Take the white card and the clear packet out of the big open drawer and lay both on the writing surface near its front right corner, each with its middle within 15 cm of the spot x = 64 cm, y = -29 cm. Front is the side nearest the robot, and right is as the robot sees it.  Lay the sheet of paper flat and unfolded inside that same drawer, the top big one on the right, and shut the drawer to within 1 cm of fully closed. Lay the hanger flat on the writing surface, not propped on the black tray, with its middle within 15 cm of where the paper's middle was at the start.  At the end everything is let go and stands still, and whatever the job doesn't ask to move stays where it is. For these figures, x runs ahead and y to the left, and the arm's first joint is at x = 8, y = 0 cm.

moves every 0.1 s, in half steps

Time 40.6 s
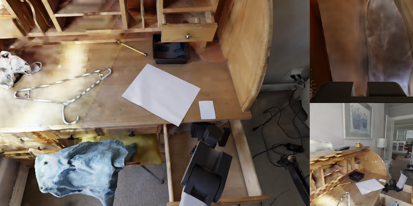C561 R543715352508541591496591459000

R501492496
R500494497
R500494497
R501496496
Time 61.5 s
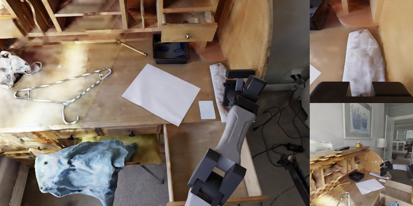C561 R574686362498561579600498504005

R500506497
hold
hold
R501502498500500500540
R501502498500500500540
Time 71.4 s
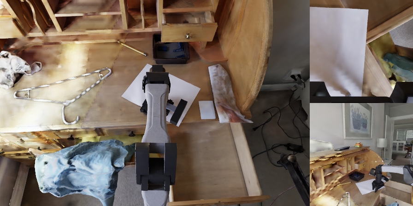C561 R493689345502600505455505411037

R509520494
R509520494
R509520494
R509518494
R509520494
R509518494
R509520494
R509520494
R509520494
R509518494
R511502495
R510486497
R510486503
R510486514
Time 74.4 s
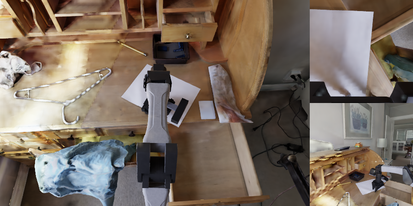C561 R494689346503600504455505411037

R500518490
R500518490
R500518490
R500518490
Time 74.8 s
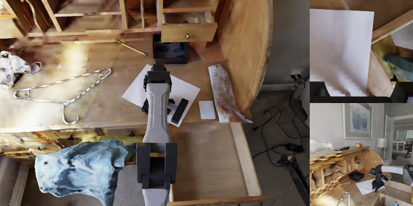C561 R494689346503600505455506411037

R500518490
R500518490
R500518490
R500518490
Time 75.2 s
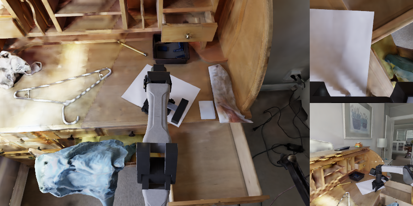C561 R494689346503600505455506411037

R500518490
R500518490
R500518490
R500518490
R500518490
R500514490
R500510490
R499510492494500501463
R499510492494500501462
R499508494497500500477
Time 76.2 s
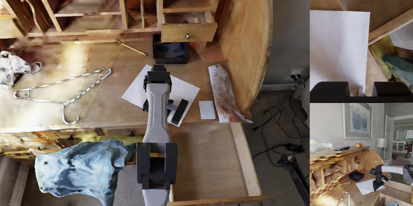C561 R494689345502600504456504411007

R501508498498500499493
R501508498498500499493
R501508498497500500493
R501508498
R501506498
R501508498
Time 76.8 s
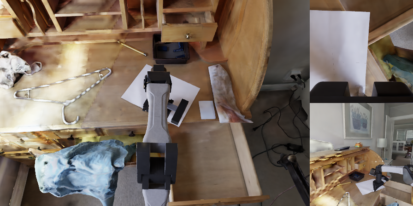C561 R494689345502600504456504411007

R501508498
R501508498
R501506498
R501506498
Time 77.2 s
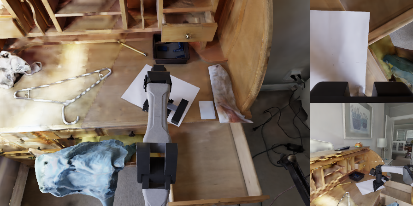C561 R494689345502600504456504410007

R501506498
R501506498
R501506498
R501506498
R501506498
R501506498
R501494496502500497493
R501480491505500496493
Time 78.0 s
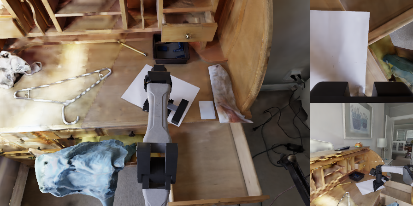C561 R494689345502600504456505410007

R501456481510498493493
R502430472514498490493
R505392462519496487493
R503356461528494485493
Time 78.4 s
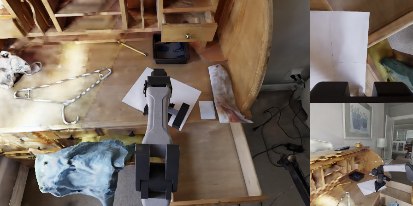C561 R496687339506600505456507410007

R499306467543490484493
R495272469552488483493
R498266462553486484493
R498280457550484484493
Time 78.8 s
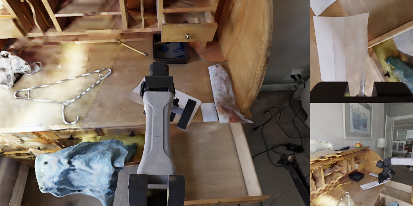C561 R499662335514596524461527412007

R507312449542480486493
R518336444535476488493
R533362440530470492493
R552378437526468494493
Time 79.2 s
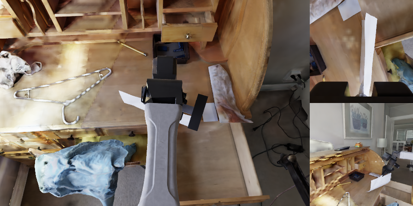C561 R504643329516591538471541413007

R567400433520460497493
R567414433516452499493
R562432433512448501493
R553434442514446500493
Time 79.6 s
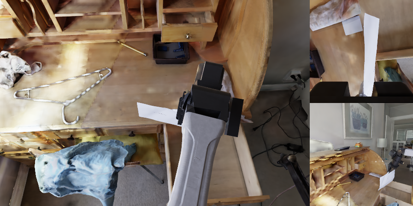C561 R521640319510592537484539409007

R539430459519448501493
R528434471519452501493
R516446482517460500493
R508452486516466499493
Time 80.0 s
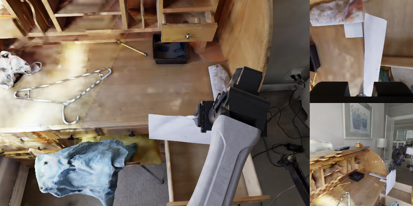C561 R530638314501592538499538408007

R494448491518476498493
R485446497518482498493
R481444499518488498493
R483446500518492498493
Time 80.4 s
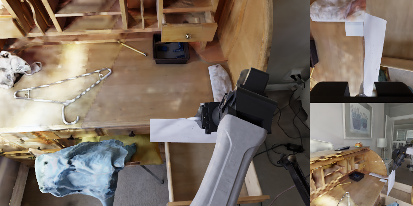C561 R531638314498592539505539408007

R483448500517494497493
R486448500516496499493
R486450500514496498493
R488456496512498496493
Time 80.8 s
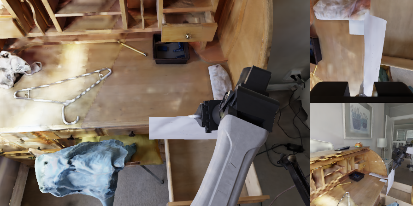C561 R530635314497591542506542410007

R489468495510498497493
R493478495507498497493
R497492498
hold
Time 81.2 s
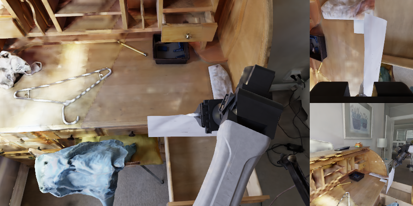C561 R529631313498589546507546412007

R500506503
R502506501
R502506501
R502506501
R502506501
R500506500
R500506500
R500506500
R500506500
R501506498
R501506498
R509510501
R517512504
R530518509
R544524514
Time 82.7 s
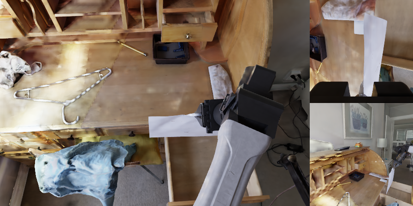C561 R531632314498589546508546411007

R564528521
R573524525
R578522525
R577522523503496500493
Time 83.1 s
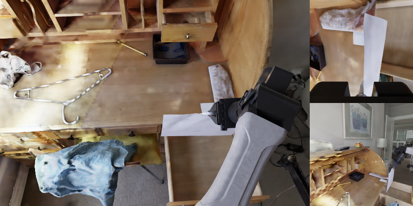C561 R543637317499589545507545411007

R567522520
R556518518
R542514513
R534510511
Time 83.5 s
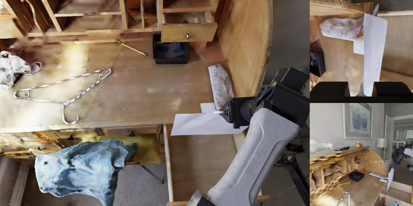C561 R551640320499589545508545411007

R521506508
R514504505
R508502503
R506502502
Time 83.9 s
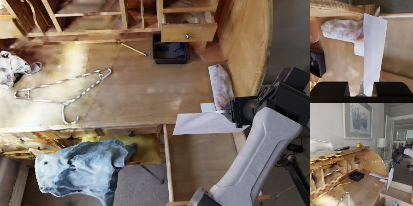C561 R552640321499589546509546412007

R506504502
R507504500
R504504501
hold
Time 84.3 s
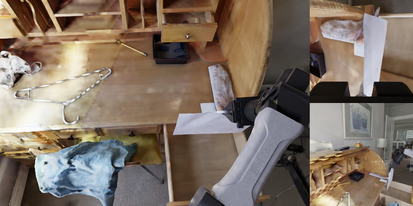C561 R553641321498589546508546412007

hold
hold
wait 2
R500518503
R501538508498500499493
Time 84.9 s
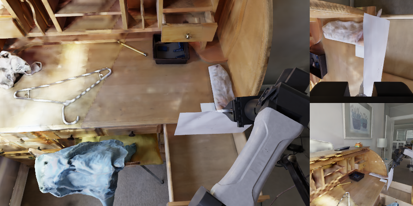C561 R554643322498588547509547412007

R495574507490502500493
R491586506487502501493
R492594504486502500493
R490594507485504497493
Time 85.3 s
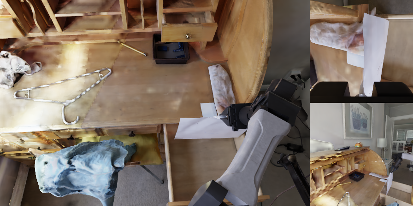C561 R557659324498590543508543410007

R487592505485502497493
R484594501484504498493
R486582488484504501493
R489574475486504502493
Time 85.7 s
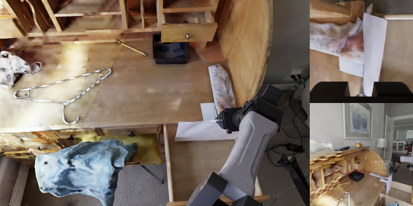C561 R556670325499591540509540409007

R490562466486504502493
R491548457489502502493
R494534457494502498493
R497522452495502497493
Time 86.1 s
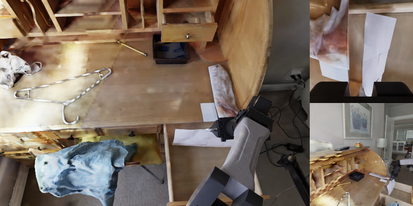C561 R554682320496594535507535407007

R504514446497502493493
R508510444500502493493
R506520440500500493493
R503532436497500493493
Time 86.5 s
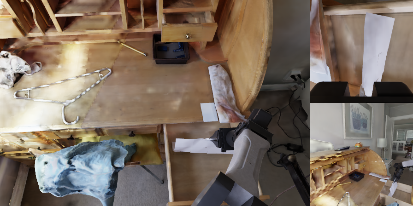C561 R555688313497594535506535406007

R500540434496500495493
R500542434
R503542433
R503542433
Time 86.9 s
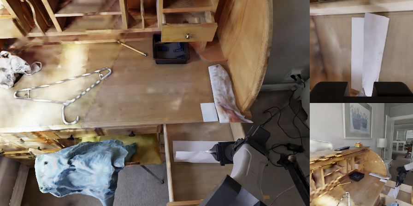C561 R556698303498594533506533406007

R500540434
R496540436
R497540439
R496542440
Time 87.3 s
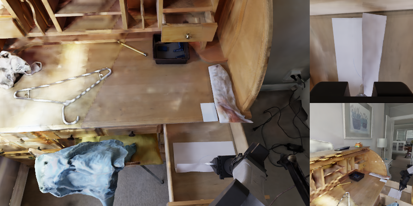C561 R557708294499594533506533406007

R496542440498496499493
R492544438496496499493
R493540441483496500493
R488540438470498501493
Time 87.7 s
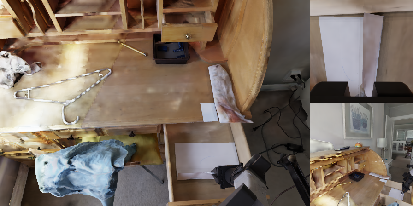C561 R557713286499595531507531405007

R488534438454498499493
R498526440443500494493
R515518452440498487493
R519516462441498483493
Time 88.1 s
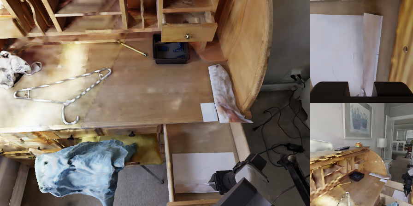C561 R555717277495600504507504400007

R517524466447498485493
R514530466452502485493
R512538469460502487493
R510542475466502489493
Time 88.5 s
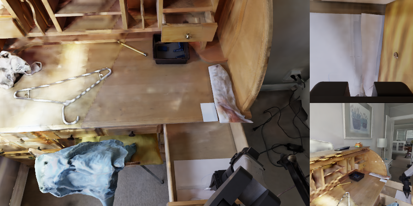C561 R557722273498598482509483402007

R507536480474500489493
R507530476475502490493
R506518475478502489493
R506512475481502492493
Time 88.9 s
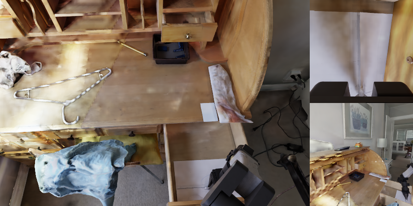C561 R557726273499597477509477403007

R506506475484502491493
R506504475484500491493
R506504475486500492493
R506504475486500492493
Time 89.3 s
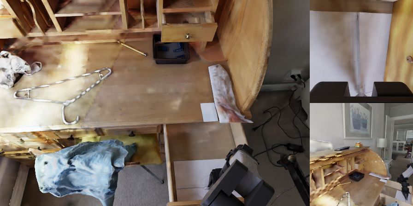C561 R557726273500597476508476403007

R506504475486500492493
R506504475487500494493
R506504475489500495493
R505504476491498496493
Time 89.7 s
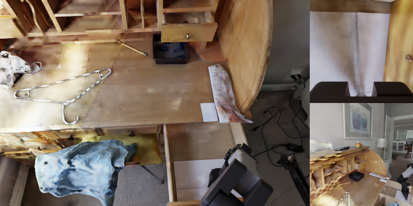C561 R557726273501597475507475404007

R505504476490498497493
R505502476491498499493
R506502477491498499493
R506502477491498499493
R506502477491498499493
R506502477491498499493
R506502477491498499493
R506502477491498499493
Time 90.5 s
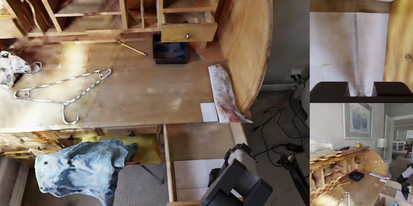C561 R557727273502597474506474404007

R506502477491496499493
R504500483494496498493
R504500491
R502496504498496499493
R500494517503496500493
R499492533507496500493
R497490549512498501493
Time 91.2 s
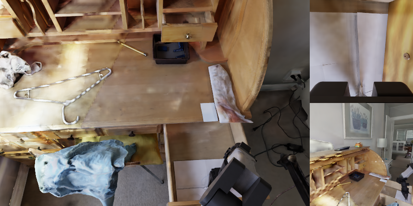C561 R557726273503596472507472404007

R495490565519498501493
R494490581525498503493
R488488597529498504493
R481488607534500507493
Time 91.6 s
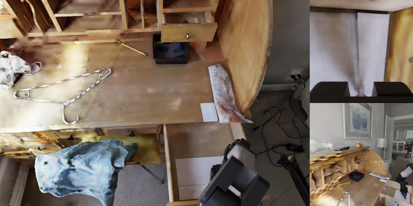C561 R559726277506596473507473404007

R477488609537500509493
R475488608538500512493
R474488606538500515493
R473486611540500513493
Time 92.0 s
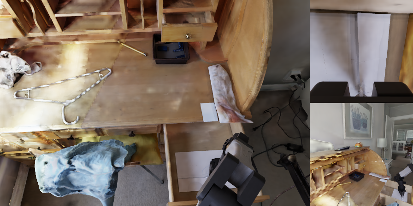C561 R559726285507597479507478403007

R473486604540500513493
R473484596537500514493
R472484581531500515493
R474484572528498512493
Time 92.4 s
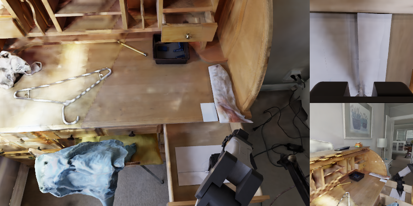C561 R559726290507599484506484402007

R474486565527498514493
R472486564525498513493
R473484562525498513493
R475484563525498513493
